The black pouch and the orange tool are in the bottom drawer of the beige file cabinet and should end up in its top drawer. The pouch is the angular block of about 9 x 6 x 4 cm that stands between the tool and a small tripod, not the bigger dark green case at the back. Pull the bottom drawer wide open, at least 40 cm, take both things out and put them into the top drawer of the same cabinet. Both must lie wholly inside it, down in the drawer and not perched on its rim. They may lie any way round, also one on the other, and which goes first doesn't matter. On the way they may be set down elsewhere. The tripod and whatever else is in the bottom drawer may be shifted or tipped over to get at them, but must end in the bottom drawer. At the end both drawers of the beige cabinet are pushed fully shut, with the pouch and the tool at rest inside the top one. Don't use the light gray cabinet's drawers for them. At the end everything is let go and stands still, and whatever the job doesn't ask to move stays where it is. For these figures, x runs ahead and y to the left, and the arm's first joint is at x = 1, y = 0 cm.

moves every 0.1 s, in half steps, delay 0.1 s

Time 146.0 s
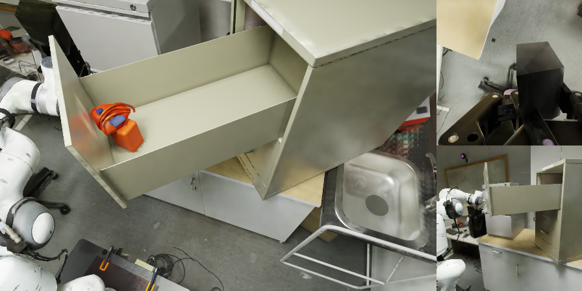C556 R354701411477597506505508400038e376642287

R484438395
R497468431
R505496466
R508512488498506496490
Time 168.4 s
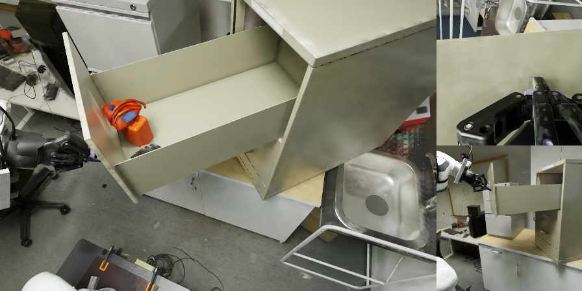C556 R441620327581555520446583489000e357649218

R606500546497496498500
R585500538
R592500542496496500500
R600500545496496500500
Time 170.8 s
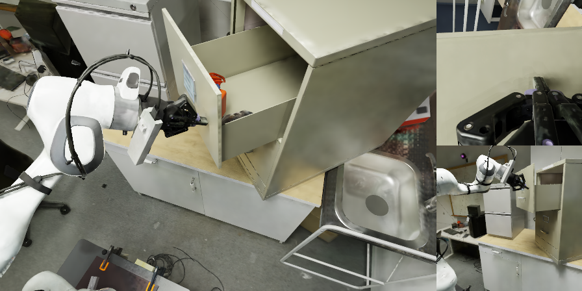C556 R497620353583551524451586487000e380636247

R606498549
R589498543
R599498546498496499500
R605498551
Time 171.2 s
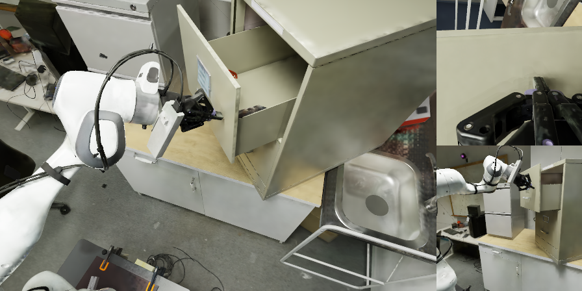C556 R506620357583550525452587486000e385635254

R589498543
R599498546499496497500
R605498551
R591498544
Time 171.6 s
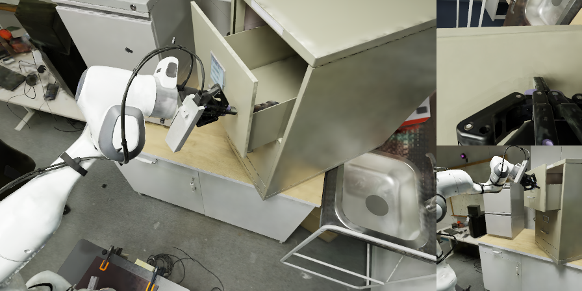C556 R516620361583550526452587486000e391636261

R599498546
R605498551498496496500
R591498544
R592498545
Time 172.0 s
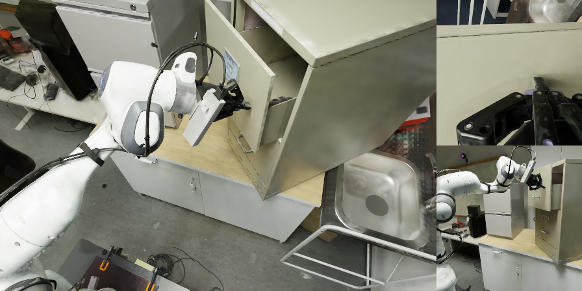C556 R524620365583549527453587486000e396638268

R592498545
R576498537
R572498536
R568498534498498496500
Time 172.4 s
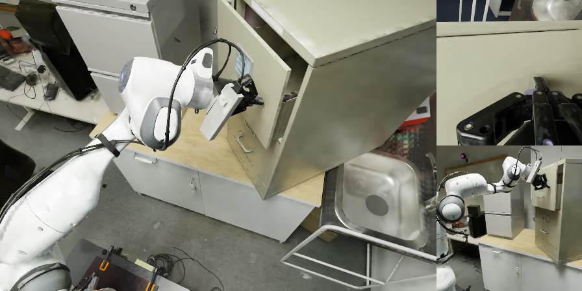C556 R532620369583549527453587486000e402640275

R561498532
R557498529
R549498527
R544498524
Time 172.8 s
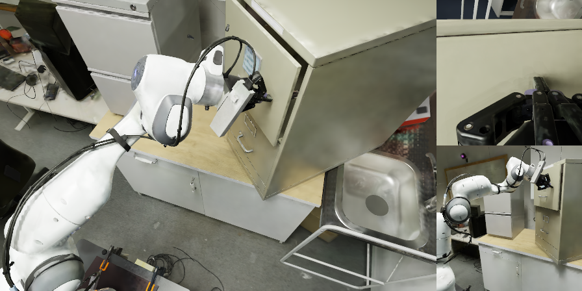C556 R538620371583548527454588486000e407643280

R538498519
R531498518
R528498516498498499500
R526498514
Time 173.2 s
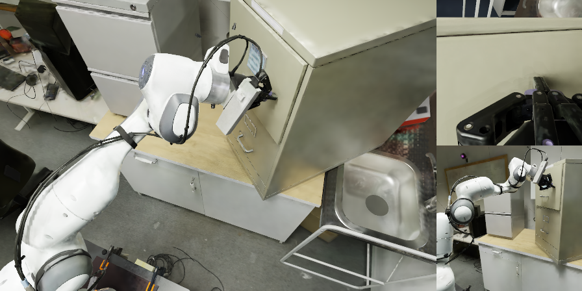C556 R540620373583548527454588486000e409645282

R524498515
R524498515
R522498514
R522498514
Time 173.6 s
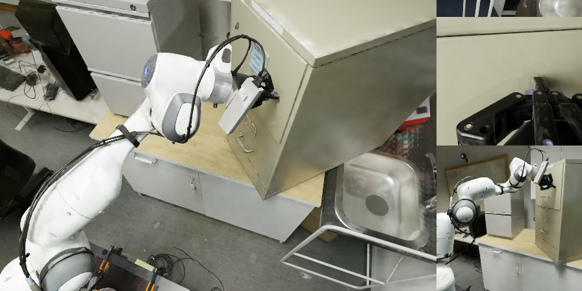C556 R541620373583548527454588486000e410645283

R522498514
R522498514
R522498514
R526498514498496496500
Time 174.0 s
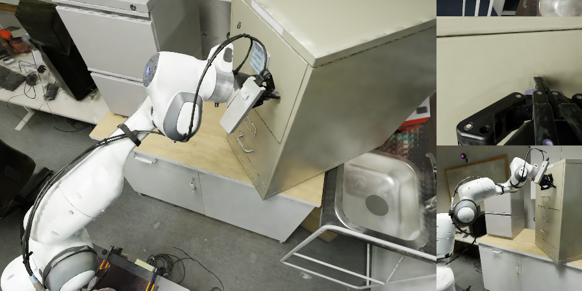C556 R542620373583548527454587486000e411646284

R528498516
R531498518
R531498518
R531498518
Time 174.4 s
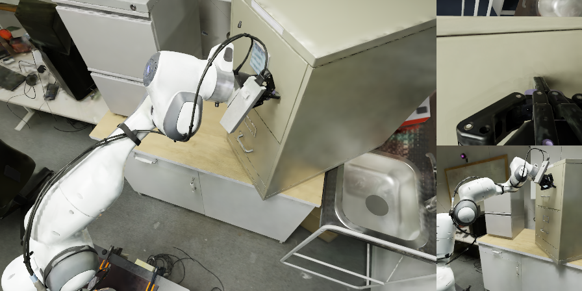C556 R542620373583549527453587486000e411646284

R531498518
R531498518
R531498518
R531498518
R531498518
R531498518
R504490505
R478480493
R477480492
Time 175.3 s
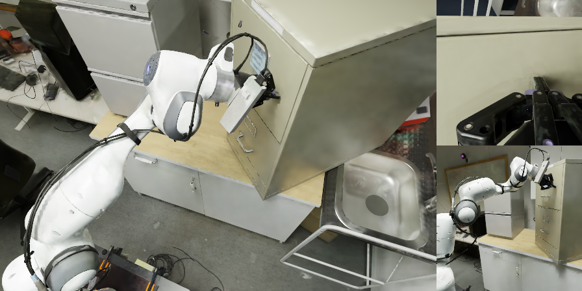C556 R542620373583549527454587485000e411646284

R451476480
R426478471
R411480469
R401482465
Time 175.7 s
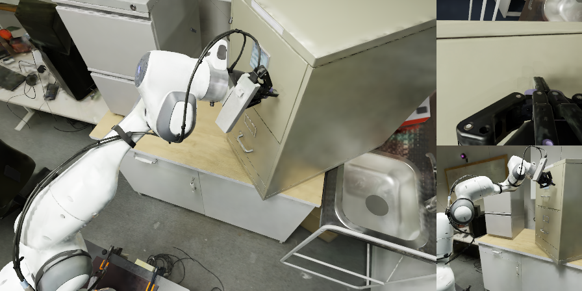C556 R536613370585545528458589485000e406643279

R404490465
R413498466498498506500
R432508476498500506500
R442512479497500508540
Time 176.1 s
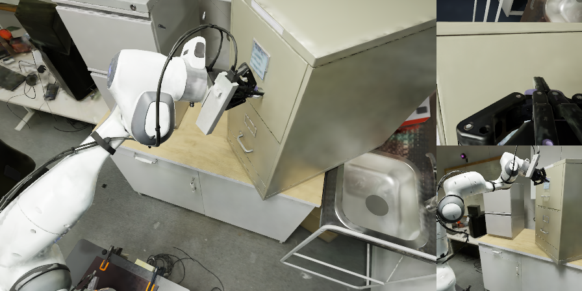C556 R527610366585544529458590486000e400639273

R447514483497500508540
R450512485497500508540
R452508486498500506540
R456508486498500506540
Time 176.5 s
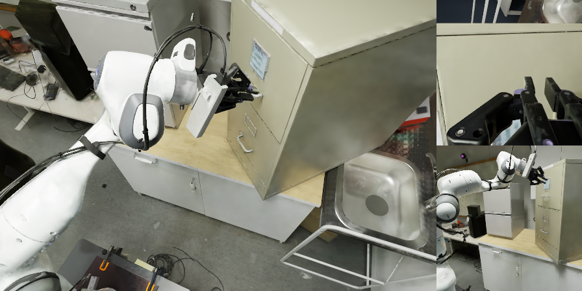C556 R523609364585545529458589485029e397638269

R458508487498500506531
R461508487498500506522
R463508488498502506514
R464508489498502506505
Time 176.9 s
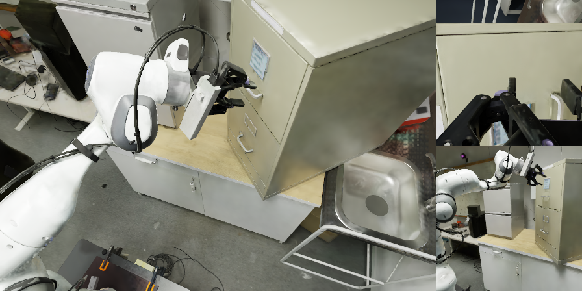C556 R520608363585545529458589485060e395637266

R469510492498502506500
R473512494498500506500
R477512495498500506500
R479512496497500505500
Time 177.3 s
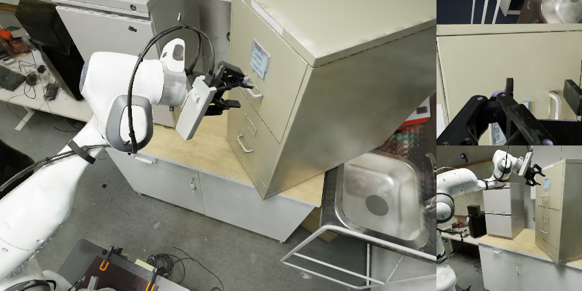C556 R519608362585545529457589486061e394637265

R481512497
R479510499
R482508498
R488504497
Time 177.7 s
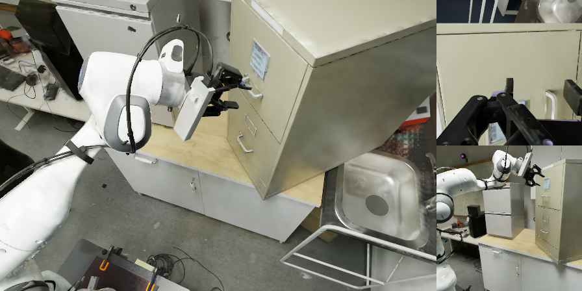C556 R517609362584546528456589485061e393637265

R495502497
hold
hold
R504502500
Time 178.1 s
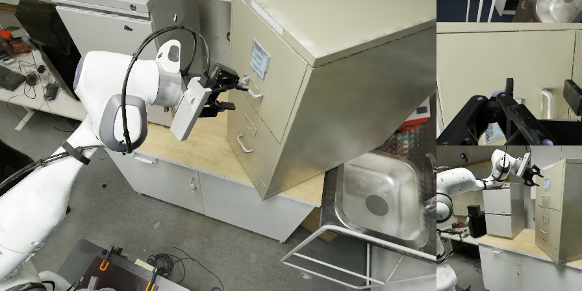C556 R516610362584547528455588484061e392636264

hold
hold
R503498502
R503498502
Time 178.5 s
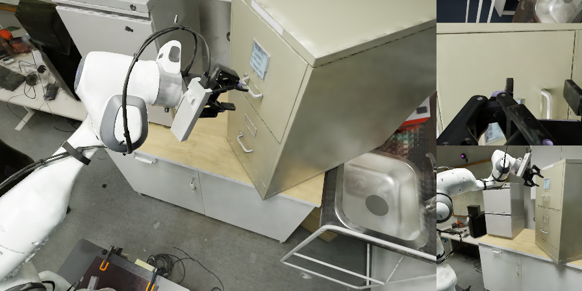C556 R516610361584547528455588484061e392636264

R502498501
R501498503
R501498503
R501498503
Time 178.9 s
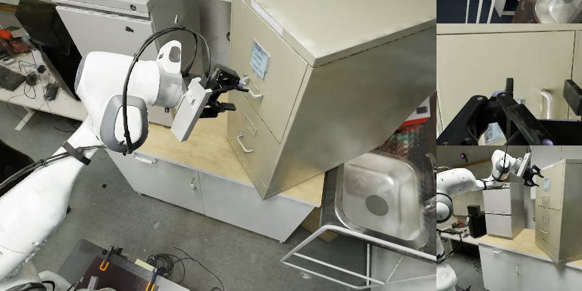C556 R516610361584547528455588484061e392636264

R501498503
R502498501
R502498501
hold
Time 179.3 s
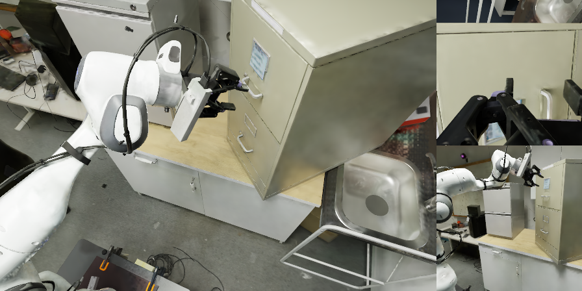C556 R516610361584547528455588484061e392636264

R502498501
R502498501
R502498501
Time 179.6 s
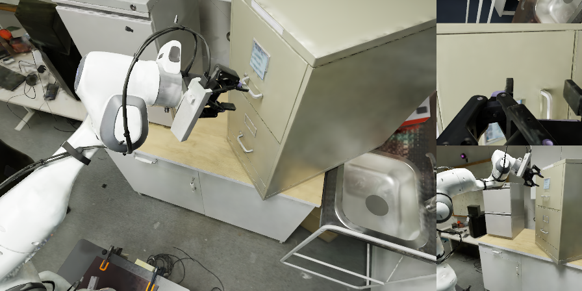C556 R516610361584547528455588484061e392636264

R501498503
R501498503
done
